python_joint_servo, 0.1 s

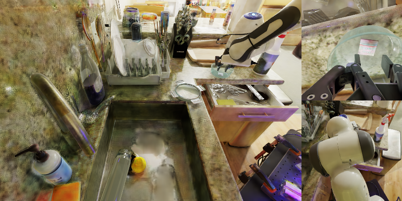R joints 5 28 -23 -117 -2 160 37, 632 -220 198, 22 -26 -94, 77 64 0, 40. Camera 255 618 665, 58 -44 -68, -59 -81 3
arm.servo_j([0.092, 0.488, -0.399, -2.045, -0.034, 2.786, 0.648])
arm.gripper.move(0.040)

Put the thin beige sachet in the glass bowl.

arm.servo_j([0.129, 0.397, -0.436, -2.082, -0.070, 2.728, 0.666])
arm.gripper.move(0.041)
